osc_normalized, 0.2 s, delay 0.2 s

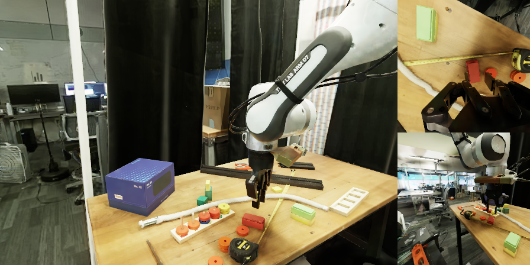R 461 -62 81, -2 2 -100, -16 99 2, 35. Camera 129 478 448, 72 -66 -24, -68 -73 -3

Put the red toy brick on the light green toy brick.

[0.008, 0.009, -0.036, -0.004, -0.001, 0.099, 0.14]
